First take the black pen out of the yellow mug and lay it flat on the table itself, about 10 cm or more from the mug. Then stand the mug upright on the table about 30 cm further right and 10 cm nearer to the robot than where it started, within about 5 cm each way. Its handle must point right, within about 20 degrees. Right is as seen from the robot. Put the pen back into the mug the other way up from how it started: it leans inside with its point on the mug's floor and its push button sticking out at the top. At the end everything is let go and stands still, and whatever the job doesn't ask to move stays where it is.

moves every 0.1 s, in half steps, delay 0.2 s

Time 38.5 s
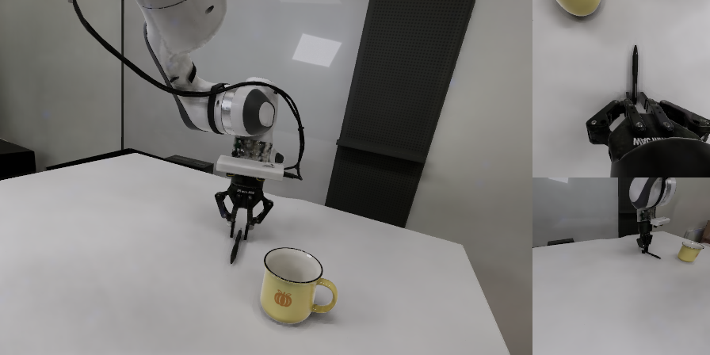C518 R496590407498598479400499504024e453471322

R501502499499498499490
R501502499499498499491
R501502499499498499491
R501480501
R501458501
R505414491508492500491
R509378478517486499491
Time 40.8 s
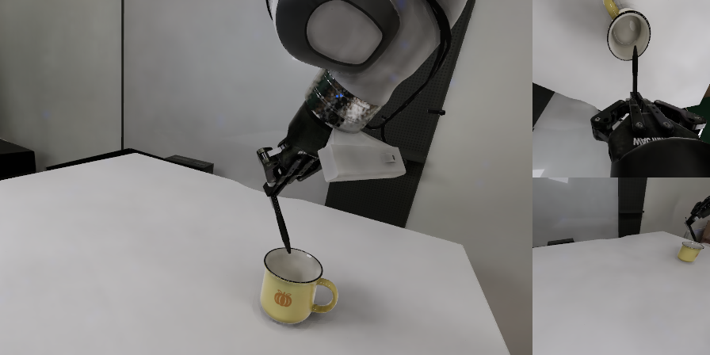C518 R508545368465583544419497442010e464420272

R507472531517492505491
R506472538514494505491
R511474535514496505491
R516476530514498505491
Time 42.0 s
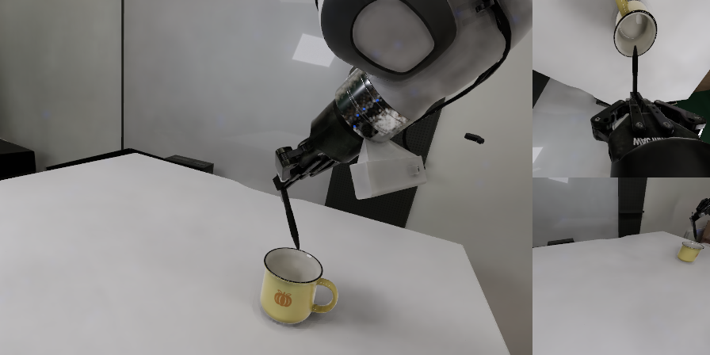C518 R511541368457575551423500436010e468422268

hold
R498500496
R498500496
R498500496
R498500496
R498500496
R498500496
R498500496
R498500496
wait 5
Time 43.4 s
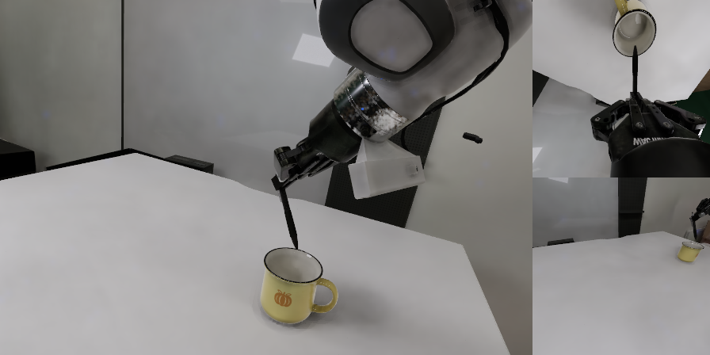C518 R510541367457575551423500436010e468422268

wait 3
R504520498
R507540495
R512574492
R515604492
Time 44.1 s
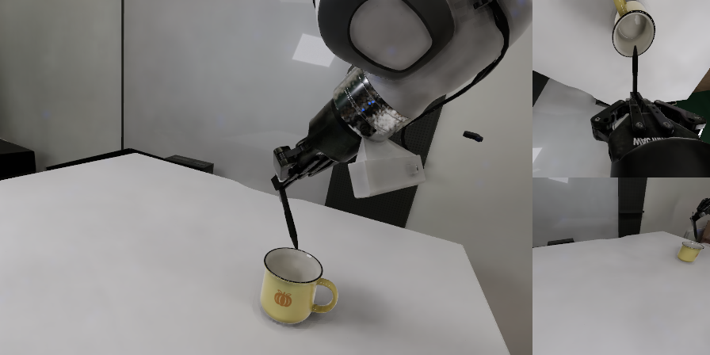C518 R510541367458575551423500436010e468422268

R517616494
R515614498
R513594504
R515574511503494497491
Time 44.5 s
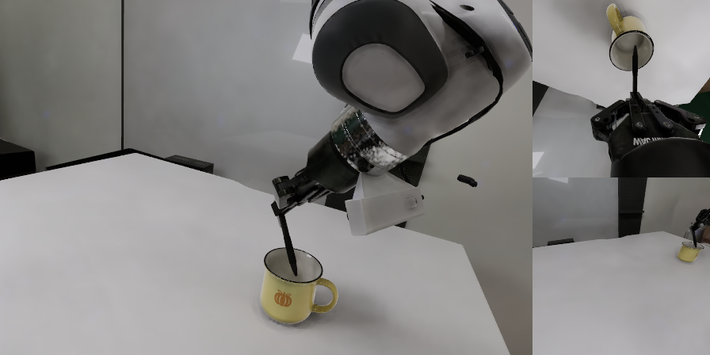C518 R512553363458576550422499437010e473425269

R516552515503494497491
R516540518503494497491
R514528518503494497491
R514522518503494497491
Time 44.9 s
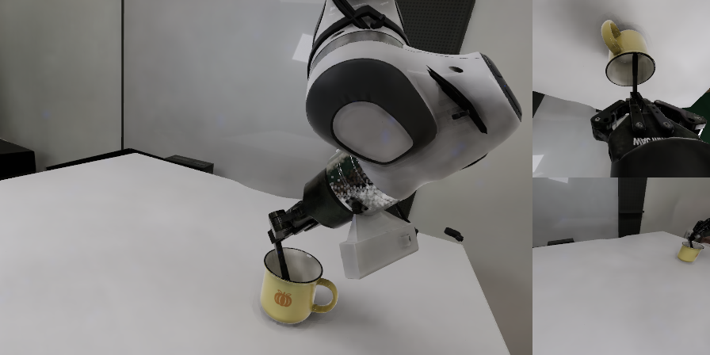C518 R512562362458575551422498438010e478431270

R512518516503494497491
R511518515500494497491
R511518515
R508518515
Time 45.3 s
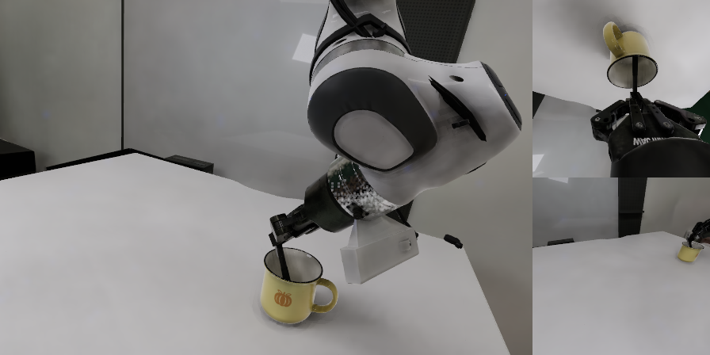C518 R513563362458575551422499438010e479432270

R506516514
R503512508
R503508503
R504502498
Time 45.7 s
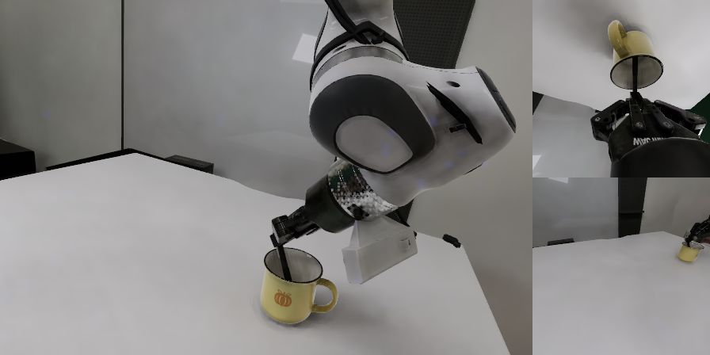C518 R513565364458575550423499436010e480433271

hold
R500496497
R497496497
R496496499
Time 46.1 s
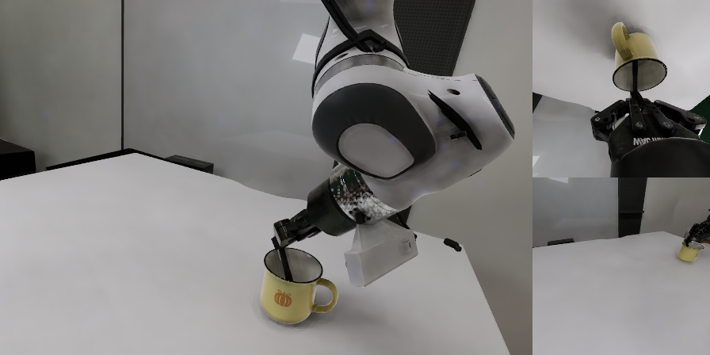C518 R514566364458576550423500436010e481434272

R496496499
R496496499
R496496499
R496496499
R496496499
R496496499
R496496499
R497496497
R497496497
R497496497
R497498497
R496498496
R496498496
R497500497
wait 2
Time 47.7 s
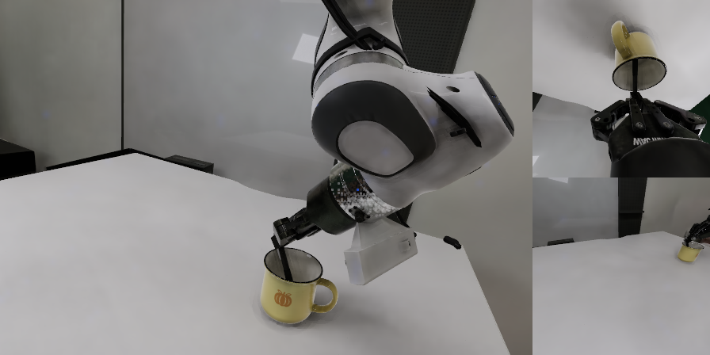C518 R514565364458576550424500435010e481434272

hold
hold
R501498499501502501521
R501498499501502501521
R501498499501502501520
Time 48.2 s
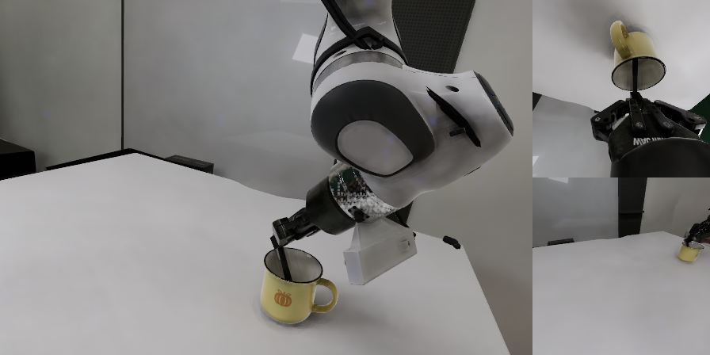C518 R514566364457576550424500435010e481434272

R501496501501502501512
R507478495
R512462487
R522422476
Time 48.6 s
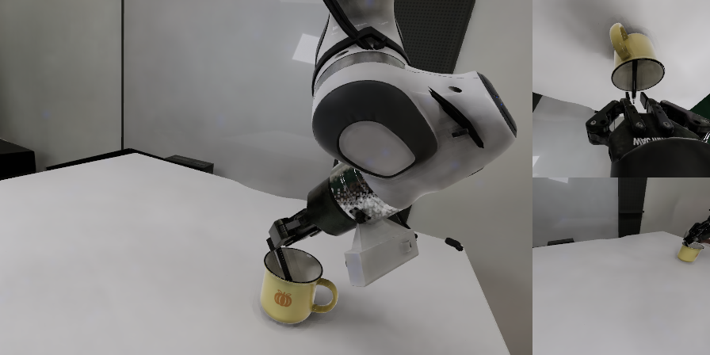C518 R514565363457576550424499436031e480433271

R528390469
R527364468
R523354466
R514374472
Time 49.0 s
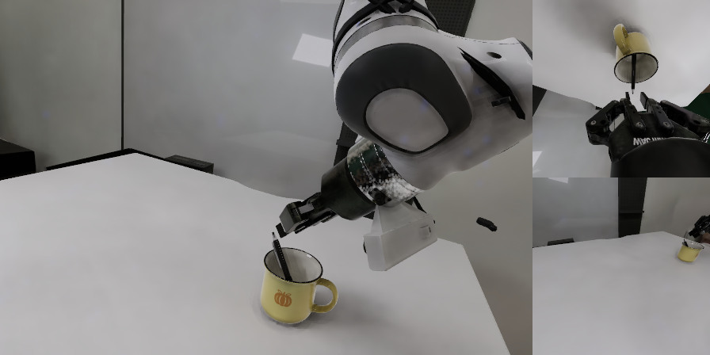C518 R517555361457574551424500435031e477429268

R507402477
R501446484
R498480490
R500502494
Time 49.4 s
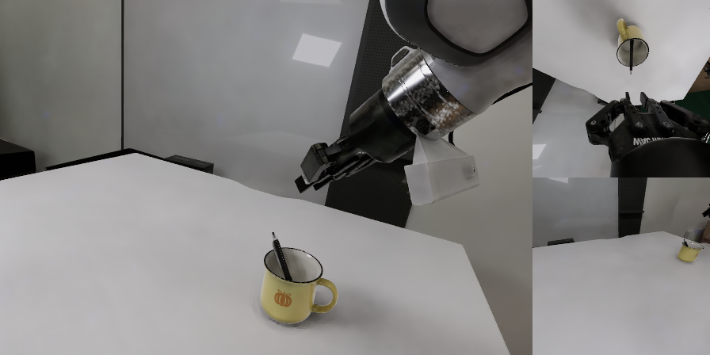C518 R520535357457574551423501436031e468421265

R501508496
R504508498
R506504500
R507502501
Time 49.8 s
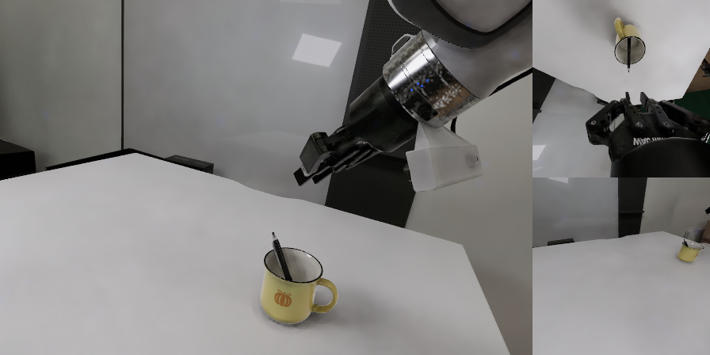C518 R519534356457575551423500436031e466419264

R506502503
R506502503
R504502504
R506502505
R506502505
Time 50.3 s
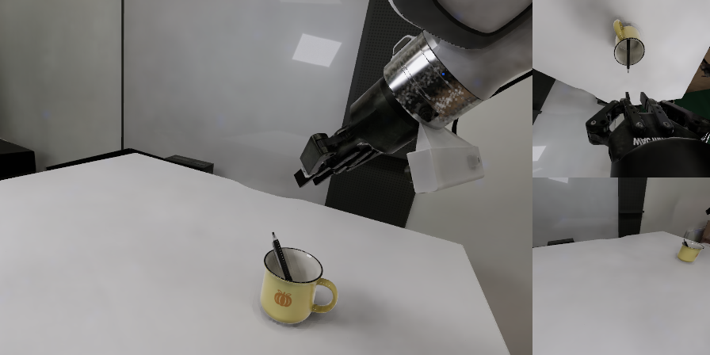C518 R519534356457575550423499436031e466419264

R506500505
R506500505
R503502506
R502502504
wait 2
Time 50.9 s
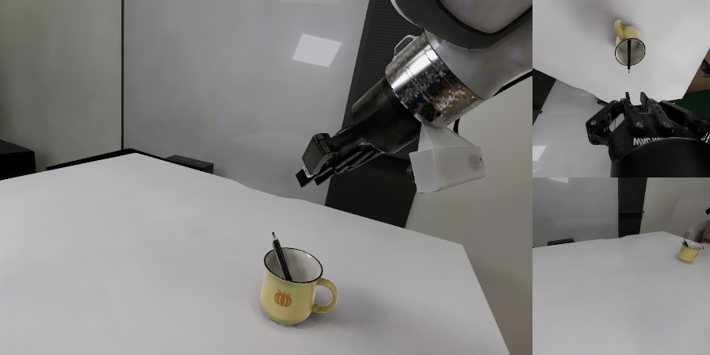C518 R520534356457575551423499436031e466419264

hold
hold
hold
hold
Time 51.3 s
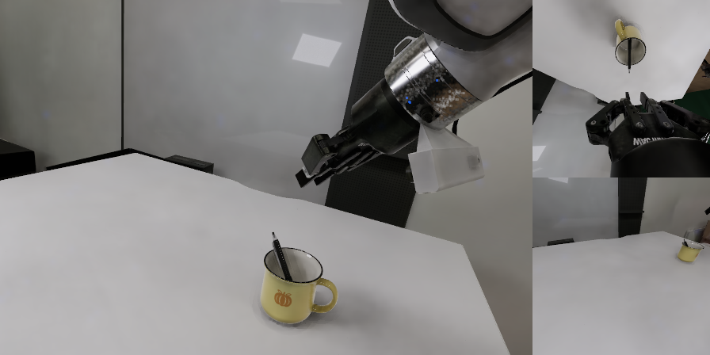C518 R520534357457575551423499436031e467420264

hold
hold
hold
hold
